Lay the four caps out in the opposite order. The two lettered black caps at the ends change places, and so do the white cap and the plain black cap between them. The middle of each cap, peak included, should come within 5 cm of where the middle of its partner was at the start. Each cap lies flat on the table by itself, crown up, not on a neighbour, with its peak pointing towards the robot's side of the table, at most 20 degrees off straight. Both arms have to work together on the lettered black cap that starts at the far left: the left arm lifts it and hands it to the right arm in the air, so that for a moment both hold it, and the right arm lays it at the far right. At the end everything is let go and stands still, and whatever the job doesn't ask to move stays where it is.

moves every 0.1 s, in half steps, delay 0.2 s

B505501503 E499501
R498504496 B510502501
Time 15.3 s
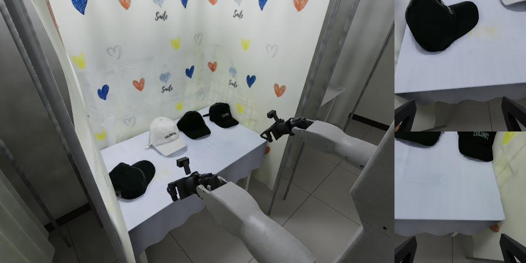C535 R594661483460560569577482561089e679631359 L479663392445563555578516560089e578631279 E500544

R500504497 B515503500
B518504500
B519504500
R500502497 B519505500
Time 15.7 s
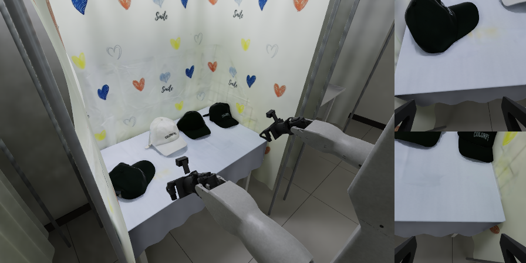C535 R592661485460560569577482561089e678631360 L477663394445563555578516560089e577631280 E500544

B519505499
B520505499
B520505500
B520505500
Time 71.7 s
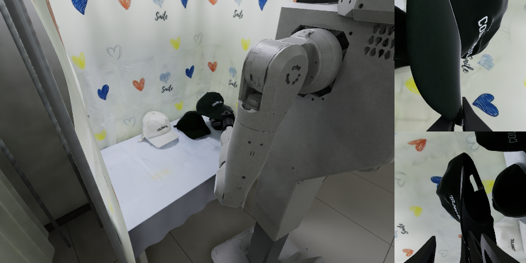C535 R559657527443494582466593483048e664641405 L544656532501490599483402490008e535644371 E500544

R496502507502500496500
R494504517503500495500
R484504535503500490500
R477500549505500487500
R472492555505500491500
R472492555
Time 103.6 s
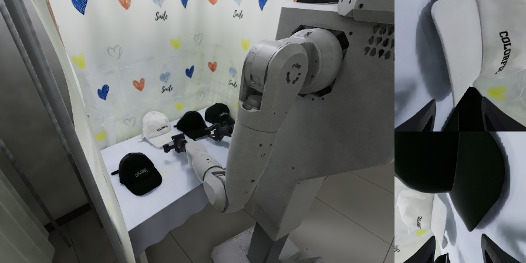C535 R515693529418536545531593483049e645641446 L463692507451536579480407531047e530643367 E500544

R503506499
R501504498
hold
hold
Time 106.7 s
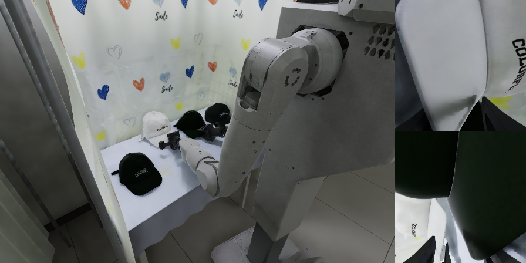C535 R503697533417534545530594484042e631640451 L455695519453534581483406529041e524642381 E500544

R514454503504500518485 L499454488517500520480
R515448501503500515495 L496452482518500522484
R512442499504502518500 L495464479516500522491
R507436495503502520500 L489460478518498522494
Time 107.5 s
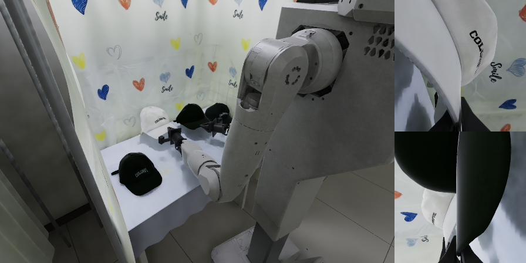C535 R505680530412512546509599492004e638641447 L455675517449494586511401499005e525643376 E500544

R500496504 L495492502
R500494504 L495492502
R499494506 L495492502
R500494504 L495494502
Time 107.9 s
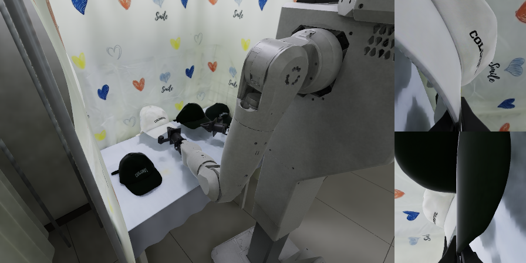C535 R505679530412512545509599492004e639641446 L455674517450493586512401499005e525643376 E500544

R500496504 L496496500
hold
hold
hold
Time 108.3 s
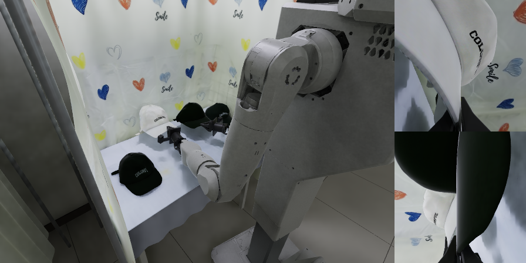C535 R505678531412511546508599492004e639641446 L454673517450492586513401499005e524643376 E500544

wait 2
R507500495
R517498488502498501497
R543496473502494501497 L502504501
R569498461502492501497
R601508443501490498497 L511498505500502500495
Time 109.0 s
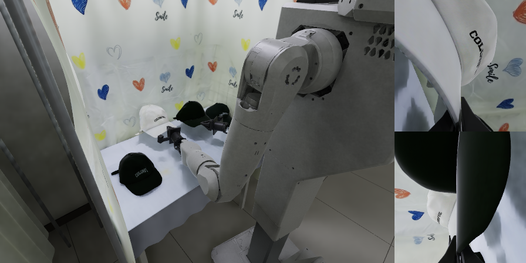C535 R506675530411509545506600493004e642641446 L454673517450492586513401499005e524643376 E500544

R618512436499490497497 L520492510502504501495
R628512433501490498497 L548484524503506499495
R630510434501490498497 L574478535503508499495
R632514435502494496497 L605482549502510496495
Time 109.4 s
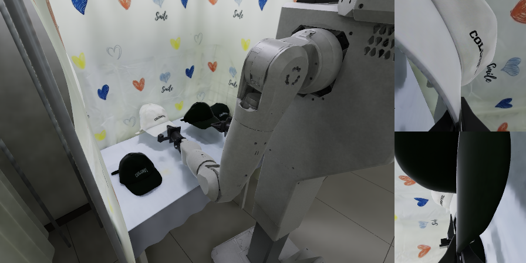C535 R524673520408507539505600495004e661640441 L455671518450491586514401498005e525643376 E500544

R631518437 L624486556502510496495
R630522438 L627502558502510496495
R627528439500502496497 L628512556502510496495
R618530448 L617530553503512495495
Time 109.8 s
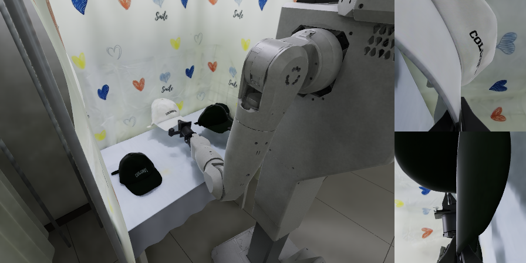C535 R549674509407506536505600497004e685634434 L474667527456490589513401496005e531643379 E500544

R609530454 L611542554502512496495
R579528464 L592560544500512496495
R557522477499502497497 L578564537500512496495
R528510489 L548556524499508497495
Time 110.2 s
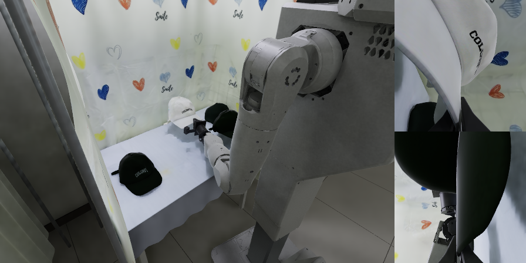C535 R571678500407508536507600496004e701625427 L497672537463489592511401493005e538643385 E500544

R513504493 L528550516e495496531
R503504495 L512540506e489498521
R501504498 L502530505
R503504499 L499526502497502496495
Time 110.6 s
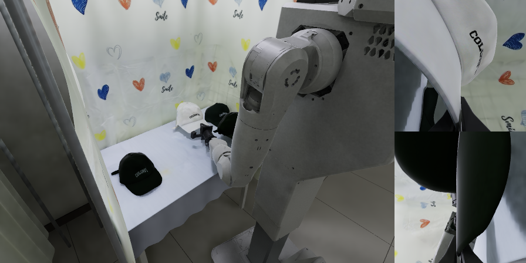C535 R576680498408508537507600496004e706622425 L507683541467490594510401493005e541642392 E500544

R503504499 L502520501494502495496
R501504498 L503528499481500488540
L504540497468500484540
L505542491461500480535
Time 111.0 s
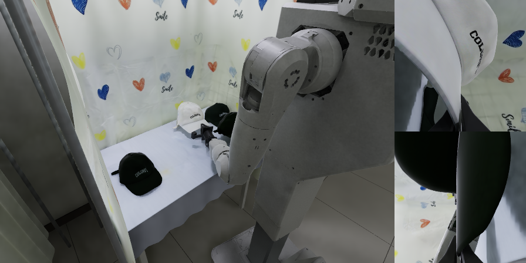C535 R576680498408508537507600496004e706622425 L507685542468492594509401494009e540642393 E500544

L505540489460500477515
L506536492463500479505e480504486
L506530496469500482500e478502495
L502522496479500489500
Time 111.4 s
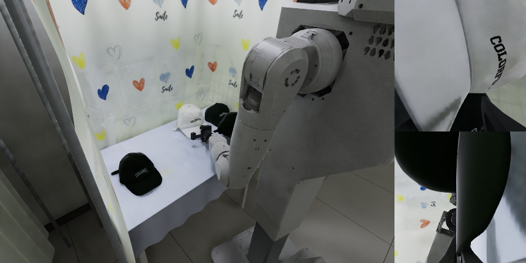C535 R576680498408508537507600496004e706622425 L507693541468522592495403522047e539643390 E500544

L498508499489500495500
L500504500
L501508498
L501510498
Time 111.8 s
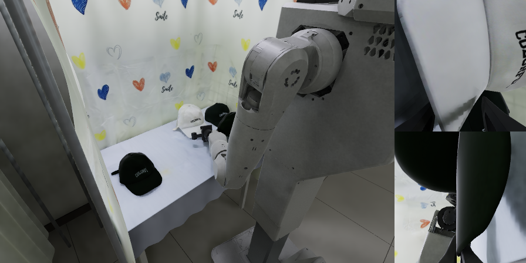C535 R576680498408508537507600496004e706622425 L508696541471535589490406534048e536643389 E500544

L501510498
L501506498
L503504499
L500504500
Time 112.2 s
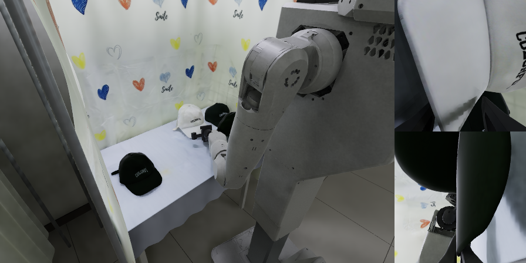C535 R576680498408508537507600496004e706622425 L508697541471536589489407534048e536643389 E500544

L500506500
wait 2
L503500495
L505500489
L510504471
L513506457
L511504434
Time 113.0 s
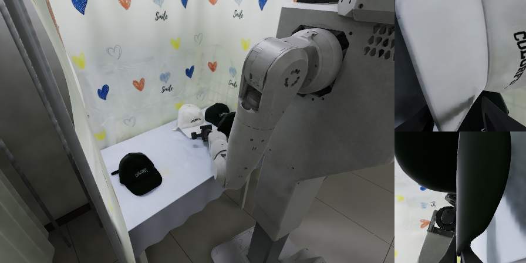C535 R576680498408508537507600496004e706622425 L509696540471536589489407534048e536643388 E500544

R498502499 L508502423497498501500
R480494495500498500497 L491490408499494502500
R464488491500494500497 L476484398499494502500
R431474485502490501497 L455476385499492502500
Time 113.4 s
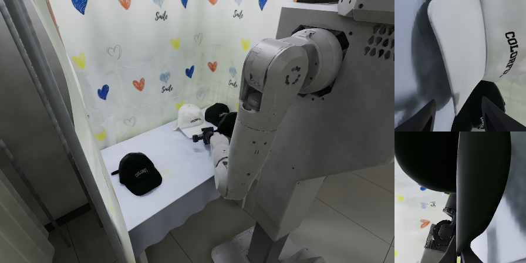C535 R576680498408509537508600496004e705623426 L510694529470536588488407534048e536644376 E500544

R404466482503486504497 L435478377499490502500
R377460478504480506497 L426476375499490502500
R366460481505478507497 L427478378499492502500
R361466488506478505497 L425480383500492500500
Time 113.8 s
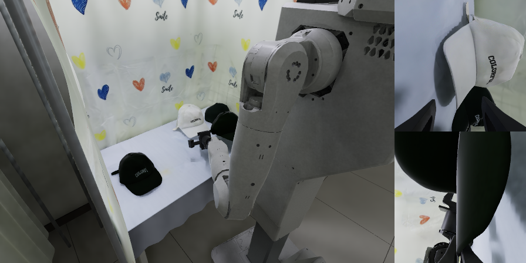C535 R563676495405509531508600496004e699626428 L501687509465535587487406532048e534643357 E500544

R360472489506480505497 L421482386500494500500
R357480490504484504497 L419482390499494502500
R356486492504488502497 L417480390499494502500
R354494491 L415482394499494502500
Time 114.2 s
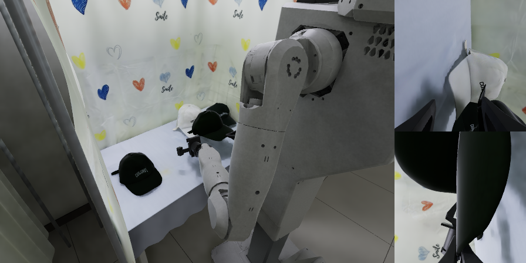C535 R537671490402505517505600498004e683635434 L485682487460535585484406531048e529638337 E500544

R355500494503500499497 L415482394499494502500
R360508498502508496497 L417484398499494502500
R409504499501508498497 L456492437
R411508498499508497497 L457494438497498501500
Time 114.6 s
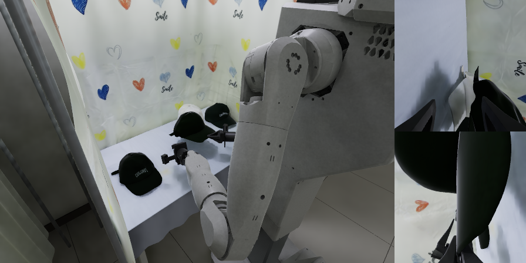C535 R511672489401507515507600498004e661641437 L467677467455534583483406530048e525631323 E500544

R442510500502504496497 L475494465
R423528506501510494497 L467492454500496500500
R441514506502506496497 L478498469
R417518505500510496497 L469494459
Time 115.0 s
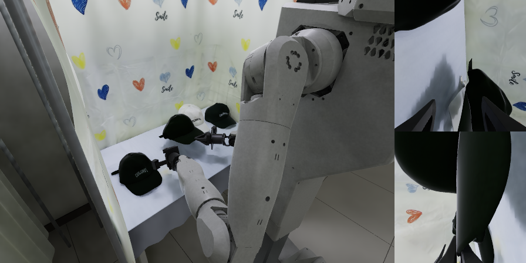C535 R495675488403510520510599497004e645643435 L459675457454534582482406530048e523626315 E500544

R437512499501506498497 L481496472
R422530507502508496497 L485498477500498500500e518500491
R409544507500508496497 L489500483e524506497
R417554514499506493497 L498500490
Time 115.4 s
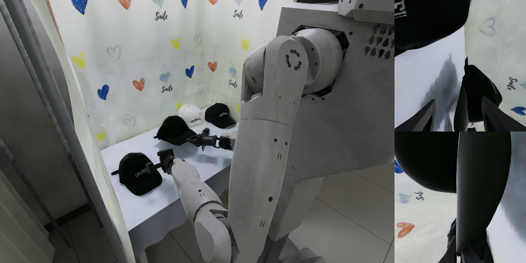C535 R483679490404513527512599495004e631643435 L453673450452534581482406530048e522623311 E500544

R431536508501502498497 L503504495
R460526504 L502504496
R481532502
R496530500e490496520 Le516508504
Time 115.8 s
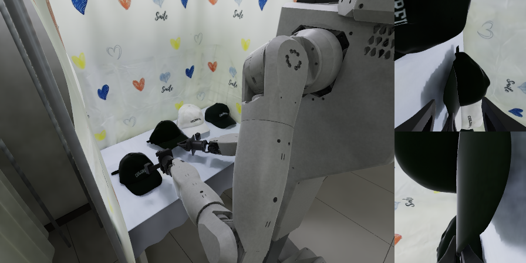C535 R470688491406515530514599493004e615640436 L452673449452534581482406528048e525624311 E500544

R500522500e498498521 Le518510505
R501520503499500493497 L501504498
R503520504497500487497 L502504501
R502526501494500481540
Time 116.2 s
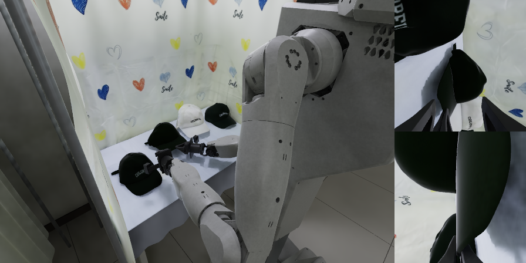C535 R468691490406514530514599495004e612639438 L451672449451534581482406528048e526624312 E500544

R503536499492500476540
R505532498493502478538
R505526498494502481518e504500518
R512518495494500486505e518504518
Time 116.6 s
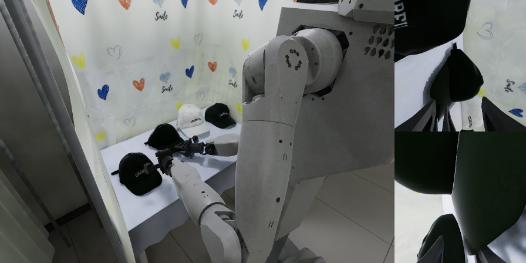C535 R468696490409528529527596492038e612639439 L452672449451534581482406528048e527625312 E500544

R524514497497498487500 Le513508505
R543502499498502495500 Le513508505
R558502491
R574496482499498497500
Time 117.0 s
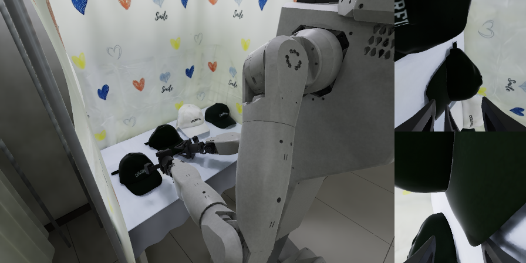C535 R470697489411536528535593489048e615639441 L452673449452534581482406529048e527625312 E500544

R581482487
R585456496
R584442498
R572442501
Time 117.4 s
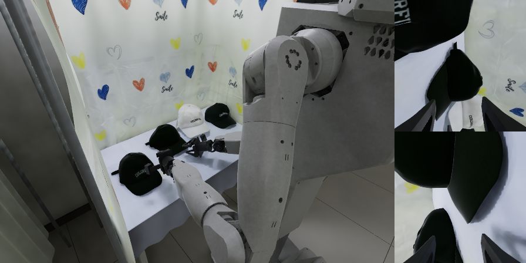C535 R482692487411537528535593489048e630642440 L453673449452534581482406529048e528625312 E500544

R562458502e571500507
R538478499
R522496500499502497500
R511506501
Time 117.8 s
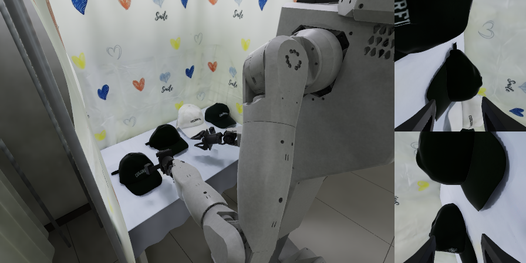C535 R494679487411536528534593490048e644643440 L452673449452534581482406529048e528625312 E500544

R504508497
R502508496
R501508498
R503508499
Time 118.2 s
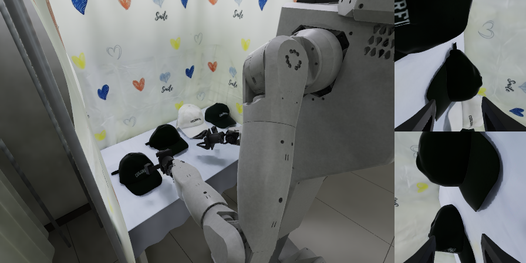C535 R496680487412537529535593489048e647642440 L452673449452534581482406529048e528625312 E500544

R503508499
R501506498
R501504498
hold
R500504500
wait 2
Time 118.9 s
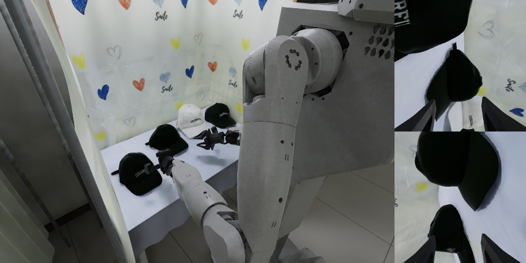C535 R496680487412537529536593489048e647642440 L452673449452534581482406529048e528625312 E500544

hold
hold
hold
hold
